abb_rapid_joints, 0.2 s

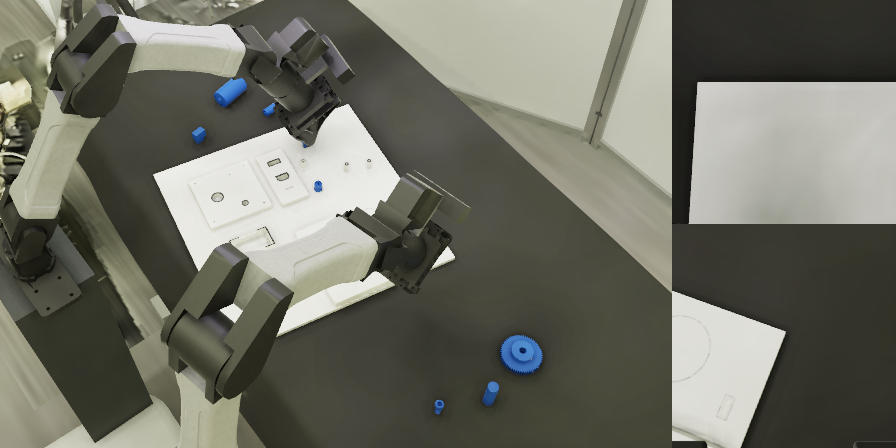R joints 10 103 71 -21 1 1, 424 -175 76, 60 9 -80, 15 -99 0, 17. L joints -8 125 96 -31 2 5, 496 179 35, 50 -11 -86, -22 -97 0, 27. Camera -62 -598 1098, 37 45 -81, 78 -63 0
T_ROB_R: MoveAbsJ [10.0,102.6,71.1,-21.3,1.0,1.5], vmax, fine, tool0;
T_ROB_R: g_MoveTo 17.3;
T_ROB_L: MoveAbsJ [-7.9,124.7,95.9,-30.5,2.5,4.6], vmax, fine, tool0;
T_ROB_L: g_MoveTo 27.5;

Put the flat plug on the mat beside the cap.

T_ROB_R: MoveAbsJ [4.6,96.1,64.5,-20.6,1.1,1.3], vmax, fine, tool0;
T_ROB_R: g_MoveTo 0.0;
T_ROB_L: MoveAbsJ [-7.9,124.7,95.9,-30.5,2.5,4.5], vmax, fine, tool0;
T_ROB_L: g_MoveTo 27.9;
